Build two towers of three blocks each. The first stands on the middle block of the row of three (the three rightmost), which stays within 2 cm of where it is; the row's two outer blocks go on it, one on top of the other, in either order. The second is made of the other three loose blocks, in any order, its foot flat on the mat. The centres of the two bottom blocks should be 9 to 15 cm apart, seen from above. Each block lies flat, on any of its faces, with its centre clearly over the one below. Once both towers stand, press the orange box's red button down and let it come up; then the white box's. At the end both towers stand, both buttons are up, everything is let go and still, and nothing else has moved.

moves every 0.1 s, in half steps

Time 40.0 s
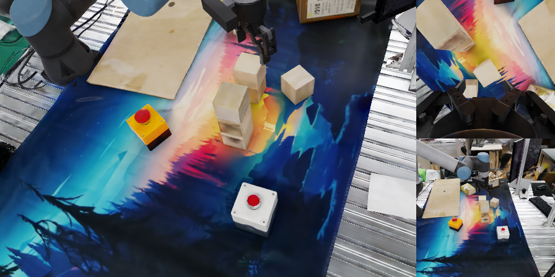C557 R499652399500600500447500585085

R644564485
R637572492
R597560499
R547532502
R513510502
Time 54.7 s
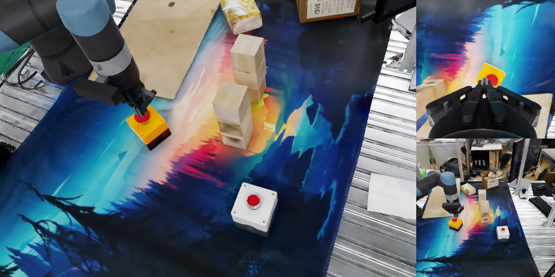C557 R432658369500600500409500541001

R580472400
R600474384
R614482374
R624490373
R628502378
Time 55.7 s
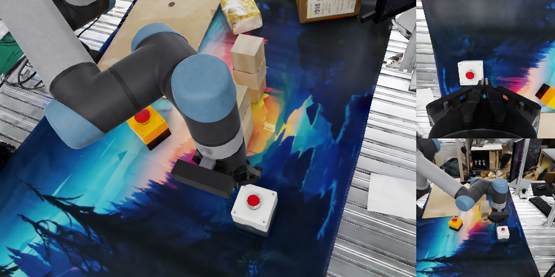C557 R483657320500600500409500541001

R567532460
R541524477
R518514490
R506508499
R500506500
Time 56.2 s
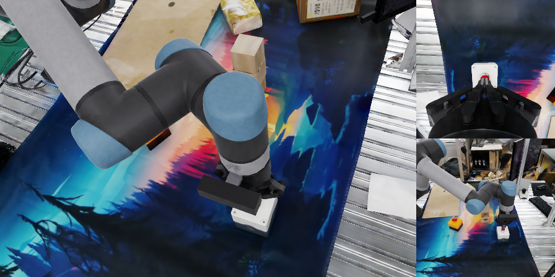C557 R490660316500600500409500541001

R499508502
R499508502
R500506500
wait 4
R500504500
R500506500
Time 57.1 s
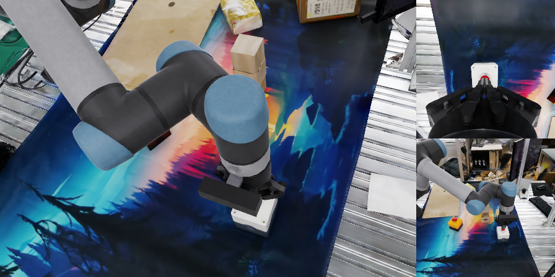C557 R490661316499600500409499541001

R500508500
R500508500
R499508502
R499508502
R499508502
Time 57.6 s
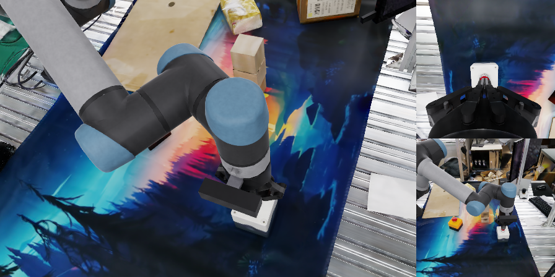C557 R490662316499600500409499541001

R500506500
R500506500
R500506500
R500508500
R500508500
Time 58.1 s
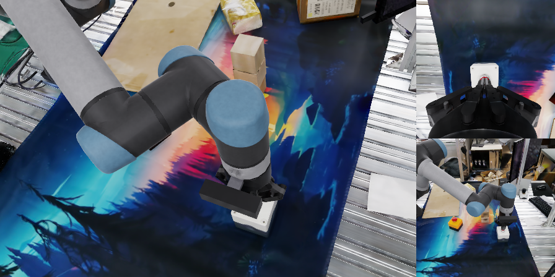C557 R490663316499600500409499541001

R500508500
R500508500
R500506500
R499504502
hold
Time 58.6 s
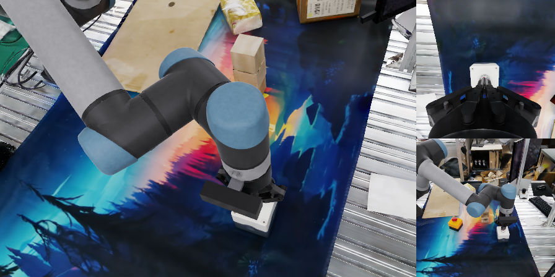C557 R491664316500600500409499541001

hold
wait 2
R500492500
R499482502
R499472502500500500540
R500466500498500499540
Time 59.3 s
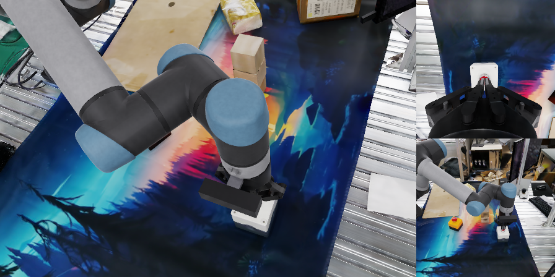C557 R490662316499600501409499541009

R501460498498500499540
R501458498498500499540
R500458500500500500540
R501458498500500500540
R501464498498500499535
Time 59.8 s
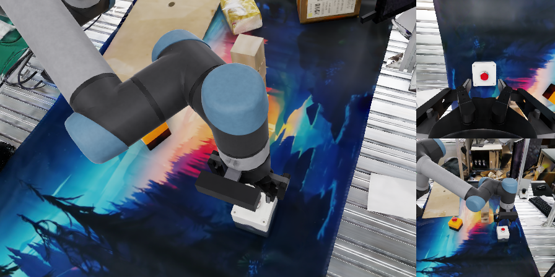C557 R490655316499600501409499541067

R501474498498500499524
R500484500498500499512
R500490500
R501492498
R501492498
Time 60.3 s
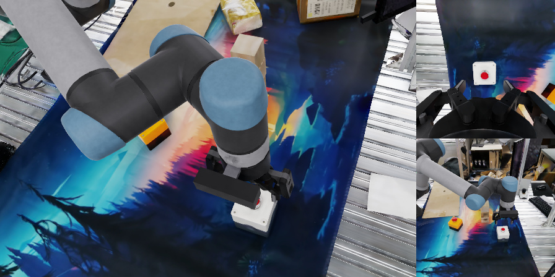C557 R490653316499600500409499541085

R501492498
R500496500
hold
hold
hold
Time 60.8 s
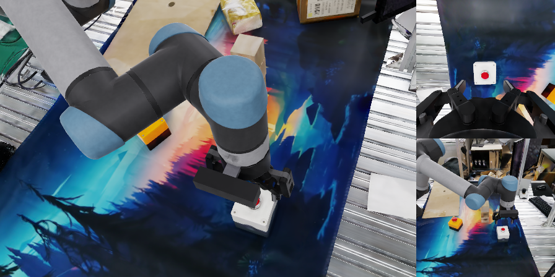C557 R490652316500600500409500541085

hold
hold
hold
hold
hold
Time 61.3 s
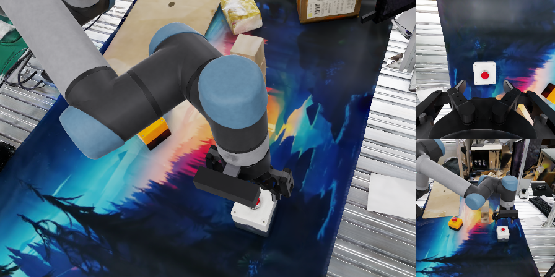C557 R490652316500600500409500541085

hold
hold
hold
hold
hold
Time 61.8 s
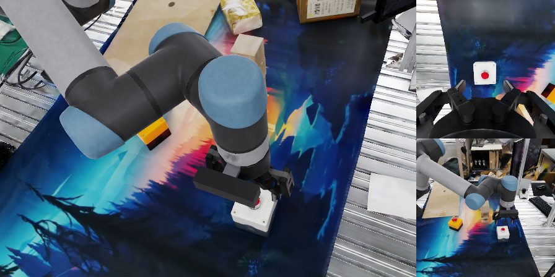C557 R490652316500600500409500541085

done
